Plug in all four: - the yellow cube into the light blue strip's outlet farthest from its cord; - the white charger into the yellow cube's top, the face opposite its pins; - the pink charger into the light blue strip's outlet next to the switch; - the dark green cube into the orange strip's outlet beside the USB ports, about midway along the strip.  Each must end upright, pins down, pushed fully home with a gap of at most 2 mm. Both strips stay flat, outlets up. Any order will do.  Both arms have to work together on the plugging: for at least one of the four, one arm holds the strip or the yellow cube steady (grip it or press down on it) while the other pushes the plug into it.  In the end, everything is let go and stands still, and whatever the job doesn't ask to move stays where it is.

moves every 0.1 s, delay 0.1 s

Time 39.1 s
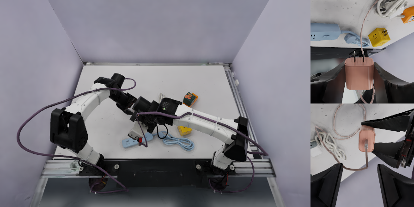C559 R484665337461585535422449536055 L475681346552585498559465573043

R491508503 L499498497498497499490
R493505502 L499498497498498499490
R496501502 L500498497
L500498498
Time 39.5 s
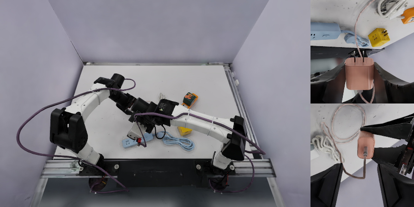C559 R481667338460585535421448534055 L475681346553585497558466574043

R503501499 L499499498
R506502497498501497500 L498501499
R506503496498501497500 L498502499
R507503497498501497500 L498503500
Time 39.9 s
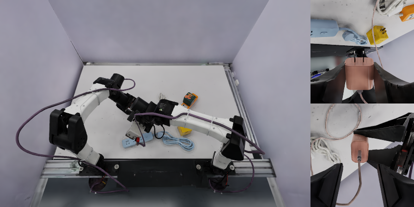C559 R480667339458583536422446533055 L475680346554584497557466575043

R506502498 L498502500
R504501499 L498502500
R502499499 L498502500
L498502500
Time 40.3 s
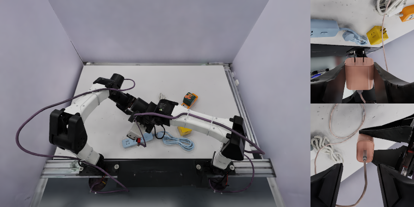C559 R482668338460585535421449534055 L475680346554584497557466575043

R499498500 L498502500
R498497501 L499502499
R498497501 L499502500
R498497501
R491497504501501505500
R483498508501501508500
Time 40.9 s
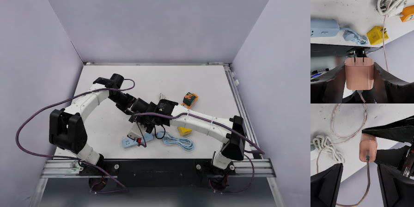C559 R482668338461586535420450534055 L475680346554584497557466575043

R480504511501500508500
R480511512501500507500
R483516513501500504500
R487520513
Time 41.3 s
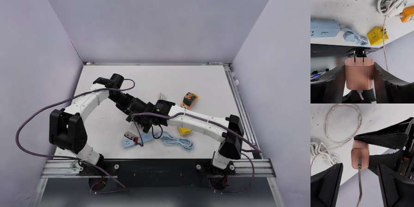C559 R477670339457584534423446534055 L475681346554584497557466575043

R492520511
R496519509500500500500
R500513506500500499489
R501509504500500499489
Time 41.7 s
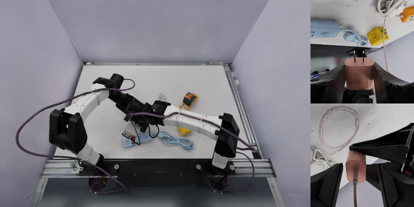C559 R474674342456583535424446535053 L475681346553584497557466575043

R502508503501500499486
R502507503501500499493
R502506503501500500495
R502507503
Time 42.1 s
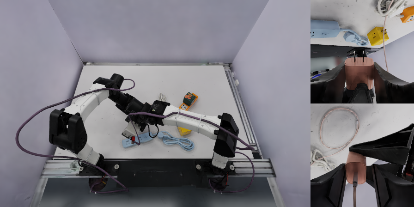C559 R474675342456583535424446535038 L475681346553585497557466575043

R502506502
R502503502
R501500502501500500462
R501499501500500500462
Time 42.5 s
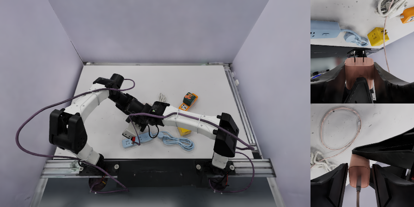C559 R474677342457583535424446535033 L475681346553585498557466575043

R501499501500500500473
R501499501500500500473
R501499501500500500473
R501499501
hold
hold
R501498501
R501498501
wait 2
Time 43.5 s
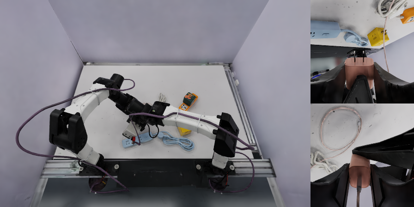C559 R474677342457583534424446535028 L475681346553585497557467575043

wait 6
L500499499500500500517
L500499499500500500517
L500499499500500500516
R499498498
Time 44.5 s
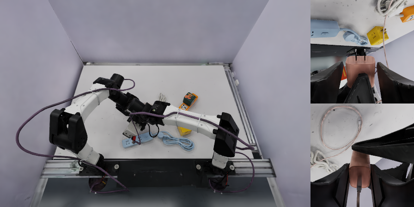C559 R475677343457583535424446535028 L475681346554584497557466575057

R497498495 L498501501
R497498495 L498501501
R497498496 L498501501
R506510492495504499490 L489490495498501502500
R514521486490509498490 L480478489496502502500
R516525474480518496490 L473464505497502502500
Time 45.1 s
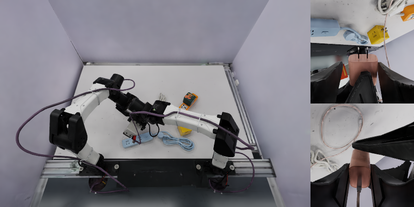C559 R476677343458584534424446537027 L474680345554584495557467575059

R517528463472525493490 L470455525500501501500
R509522458467530493490 L480466539502500500527
R500520457465531494490 L489487542500500500527
R499522456464532493490 L496502528497500500519
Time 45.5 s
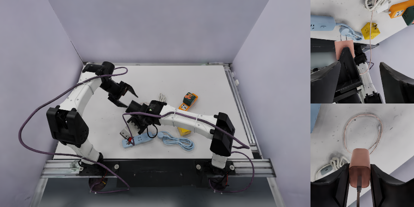C559 R477680335466591524432458560028 L467667355554584500557464574075

R502523455463533492490 L499504520
R499521457465532493490 L498500511
R495518459466530494490 L498496507
R495524468474523496490 L498496505
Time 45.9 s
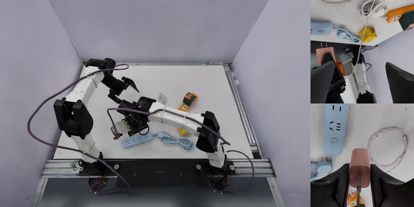C559 R475684326472596505452481586028 L467669360553585497557467575085

R495531477481516497490 L498497504
R501532484488509496490 L499498504
R504531489491505495490 L499498505
R503525492494503496490 L499499504
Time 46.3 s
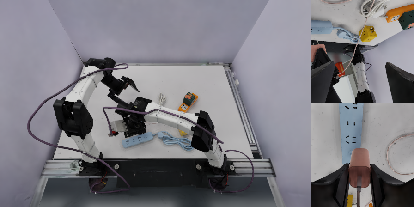C559 R474688321473596495464495593027 L467668360553585497557466575085

R501519494495502497490 L500500503
R500517494495502497490
R501515495495502497490
R501515494495502497490
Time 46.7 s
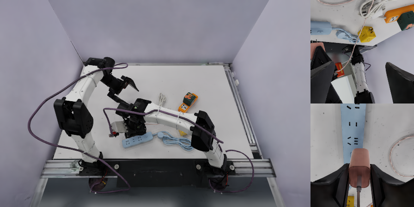C559 R474690321474596494465496594027 L467668361554584497557466575085

R501515494495502497490
R501514495496502497490
R502511497497501498490
R501506498
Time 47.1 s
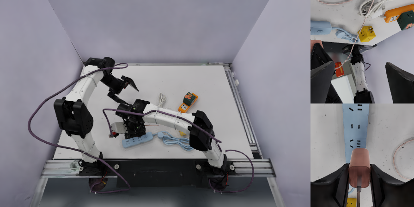C559 R474693320475597491466500594028 L467668361554584497557466575085

hold
R499498500
R500498500
R500498501
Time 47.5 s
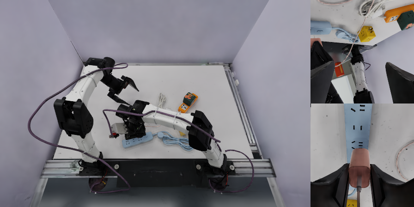C559 R474694319476597490466501594028 L467668361554584497557466575085

R500498501
R500498501
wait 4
R497502498501502500490
R493505497501504500490
R494508497501504500490
R495510499501503499490
R498511501
R500510502
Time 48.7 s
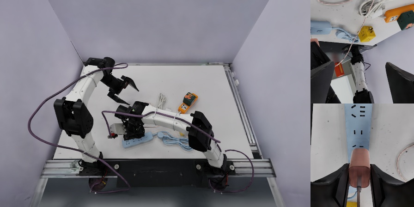C559 R472694318474596490468501595028 L467668361554584497557466575085

R501509502
R501508502
R502508502
R502508502
R502507502
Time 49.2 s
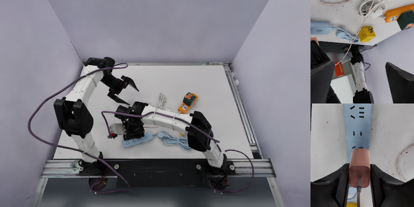C559 R472695318474596491469501595028 L467668361554584497557466575085

R501505501
R500502500
hold
hold
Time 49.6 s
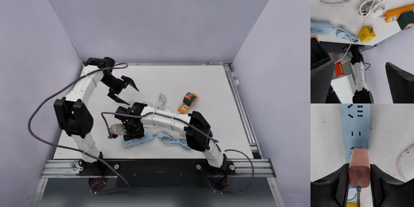C559 R472697319476597492470501595028 L467668361554584497557466575085

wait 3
R500502500
R499504501500500501490
R500505501
R500504500
R499502501
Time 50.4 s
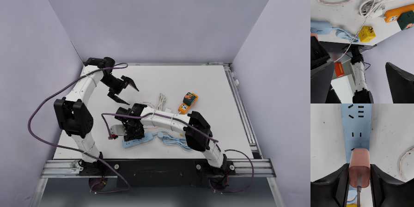C559 R473699318477597491470501595028 L467668361554584497557466575085

R498500501
R498499501
R498500501
R500502501
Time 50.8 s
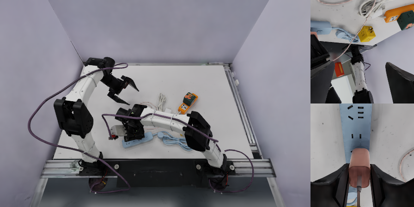C559 R473700319476597492470501595028 L467668361554584497557466575085

R500502500
hold
hold
R500497501
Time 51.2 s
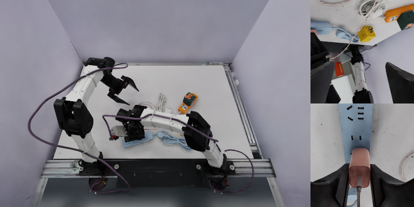C559 R473702318477597492470501595028 L467668361554584497557466575085

R500497501
R500497500
R500497500
R500497500
R500497500
R500497500
R499497500
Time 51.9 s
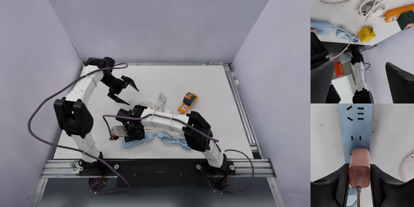C559 R473702319476597492470501595028 L467668361554584497557466575085

R499497500
R499497499
R499497499
R499499500
R500502500
R500504500
R499506499
R499508500
R499510500
R499512500
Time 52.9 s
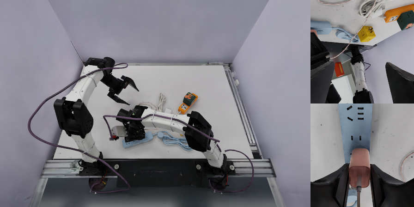C559 R473702318475597492470500595028 L467668361554584497557466575085

R499514499
R499516499
R499518500
R499518500
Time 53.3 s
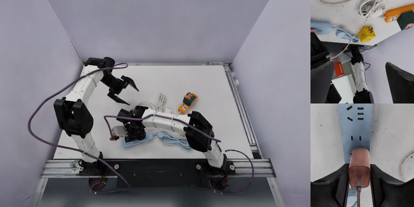C559 R473702318474596493470499595028 L467668361554584497557466575085

R500517500
R500517500
R499517500
R499518500
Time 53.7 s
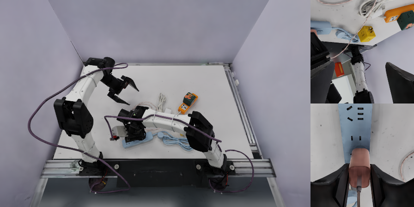C559 R473702318474596493470499595027 L467668361554584497557466575085

R499517499
R500517500
R499517500
R500517500
R499517499
R499517500
R500517500
R500517500
R502519499498500496490
R505522498498500495490
R508525498498500493490
R510529497497500492490
R512531497497500491490
R513534496497500490490
R512533496497500490490
R512531496497500490490
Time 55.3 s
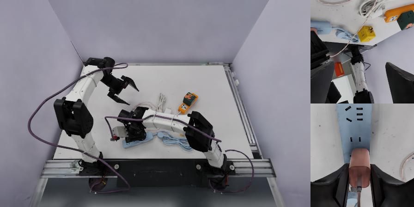C559 R473703318474596493470499595027 L467668361554584497557466575085

R506519498498500494490
R499507500498500498490
R499508500
R499508500
R499508499
R499508499
R499508499
R499508499
R499508499
R499508499
R499508499
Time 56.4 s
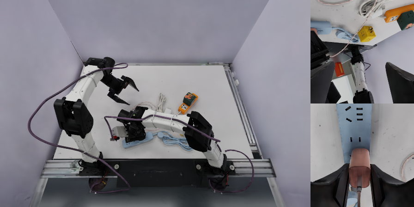C559 R473703318475596492470500595027 L467668361554584497557466575085

R499508499
R499508499
R499508499
R499508499
R499505499499499499517
R500502498499499499517
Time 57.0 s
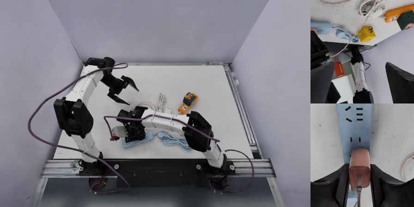C559 R473703319475597492470500595027 L467668361554584497557466575085

R499502498499499500516
R499497500
R507479498499500499500
R516465496498500495500
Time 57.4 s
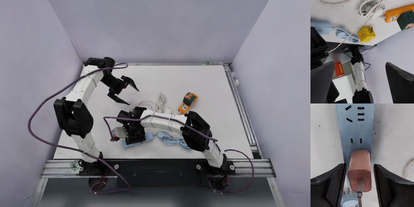C559 R474705318478597491470502595043 L467668361554584497557466575085

R518440499498504497500
R520421504500509499500
R534437511500524499539 L498503496507509503500
R550458517500538498539 L496505492514518505500
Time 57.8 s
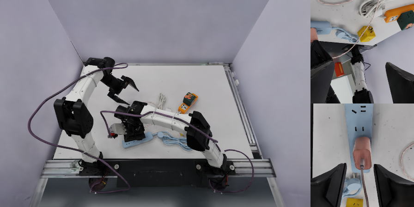C559 R474695318478597490471504596043 L467668361554584497557466575085

R569479517498547494527 L494508486521529508500
R575486518499550493500 L493510480526536510500
R570487519501550494500 L494508475529541510500
R567489518502550494500 L492506475530543510500
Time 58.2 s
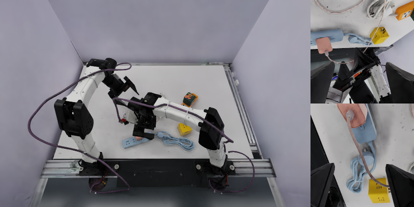C559 R493689322483598492513510599081 L466671358549587497574460555085

R566490518503550494500 L490504479531543510500
R568492518503549493500 L489506482531543511500
R569493518503549492500 L489508484530543511500
R569494518503548492500 L490507487530543511500
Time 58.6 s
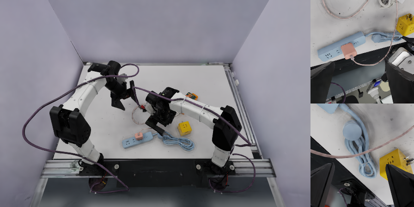C559 R512690327490599495558510581081 L465672350543590502590457511085

R569496517503548491500 L491506490530543511500
R569497515502547491500 L491505492530543511500
R559499512503538492500 L493504494530543512500
R549502510503530493500 L494502496530543512500
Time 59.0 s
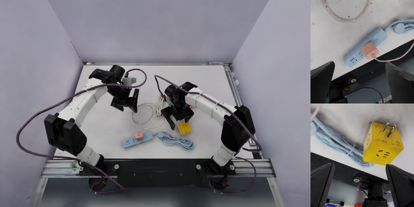C559 R531691332496600496589506545081 L464674345537592508588467465085

R532503503504517494500 L496501498530543512500
R519505501504509496500 L497500499530542512500
R512500500505504497500 L499499500530541512500
R510496500505502497500 L502497502530541512500
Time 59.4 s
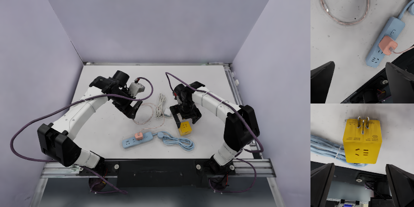C559 R539695333499600494596503529081 L464674342534593516567488427085

R510493500505502497500 L506494503531541513500
R511493499505502497500 L508493504531540513500
R511493499505502497500 L511492504531540513500
R511493499504501497500 L512490505531539513500
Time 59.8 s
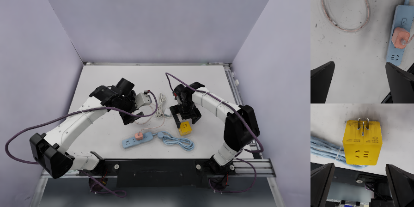C559 R539695333499600494596503528081 L466673339533591525532514406085

R511492500505501497500 L516488505532538514500
R511492500505501497500 L518487505532538514500
R510493499504501497500 L521485504533537514500
R508495500503501498500 L523483504533536514500
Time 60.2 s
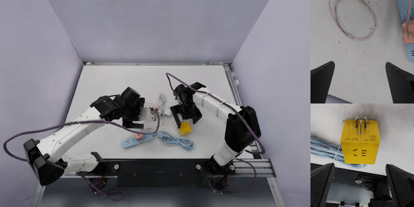C559 R540694333500600497596501528081 L472671336535587534491539409085

R505499499 L526481502534535514500
R503501498 L528480501534535514500
R501501498 L529480498534534513500
L529479496534532513500
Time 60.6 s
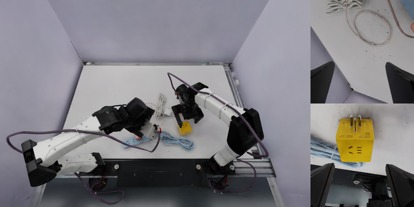C559 R542693334501600500596499527081 L480667333540582542453557433085

L525481495529526510500
L520484496524520507500
L512489499516512504500
L507492500511507502500
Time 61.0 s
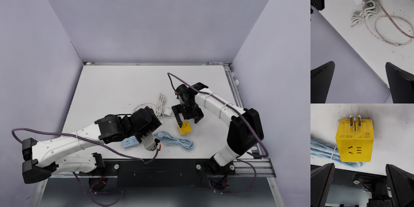C559 R542693334501600500596499527081 L488664329545576547432563463085

L504494502508504500500
L502495503506502499500
L501496503505500498500
L501496503505500498500
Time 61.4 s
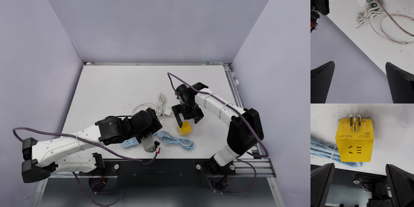C559 R542693334501600499596499527081 L489663329546575548429563470085

L500496503505499498500
L500497503505499498500
L500497503504499499500
L501497503
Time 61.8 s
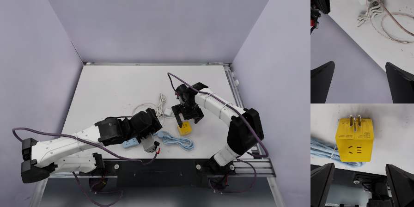C559 R542693334501600499596499527081 L489663329546573550429565471085

L501498502
hold
hold
hold
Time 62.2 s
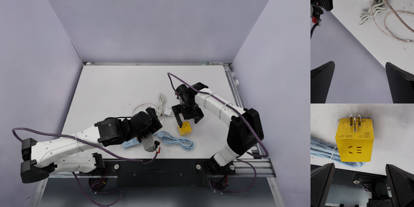C559 R542693334501600499596499527081 L489662330547571552430566472085

hold
R493506503500501501500
R487511505502502502500
R487518505502502502500
R488523505503501502500
R493529503
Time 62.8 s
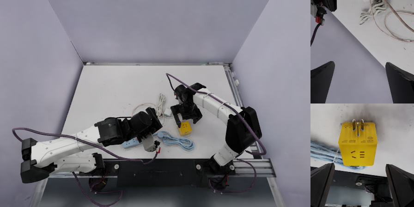C559 R540695334501600499597499526081 L490662330547571552430566472085

R496532502
R498532502
R498531502501500501500
R499525500
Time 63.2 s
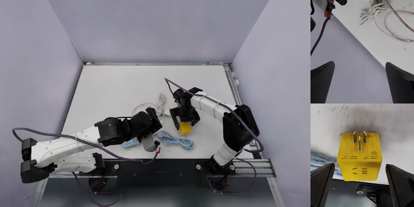C559 R539704334501600499597499525081 L490662330547571552430566472085

R499520499500500500500
R499512499500499500494
R500508499500500500494
R500506498500499500489
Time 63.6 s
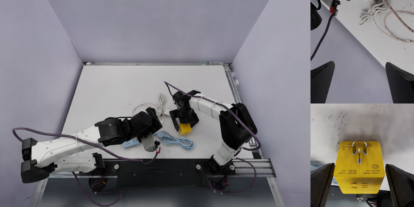C559 R539708334501600498597499525078 L490662330547572552430566472085

R500505498500499500493
R501505497500499500495
R501505497
R501504498
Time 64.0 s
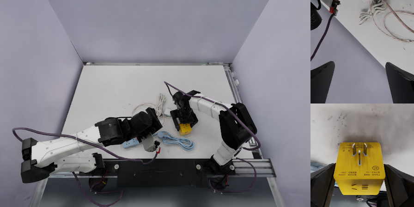C559 R539709334501600498597499525070 L489662330546572552430565472085

R500502499
R499500500501500500460
R499500500500500500460
R500500500500500500460
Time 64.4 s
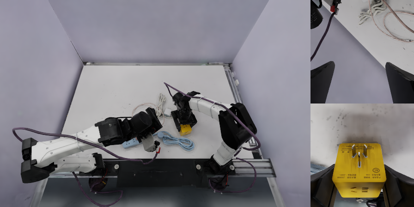C559 R539710333501600498597499525059 L489662330546572552430565472085

R500500500500500500460
R500500500500500500460
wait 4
R502485493497501499490
R503470486494502499490
R488452487489510505490
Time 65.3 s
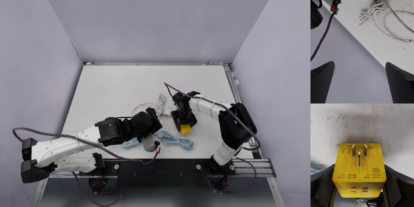C559 R540709333502600497597499525059 L489662330546572552430565472085

R472437493486518511490
R454437502483526518490
R446448502479531521490
R446461500472534521490
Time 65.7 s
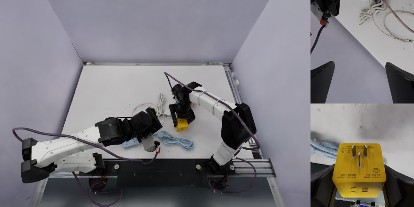C559 R532696334492599492598509516059 L489662330546572552430565472085

R446465500470536521490
R443460504471536523490
R441455508474535525490
R441454509474534525490
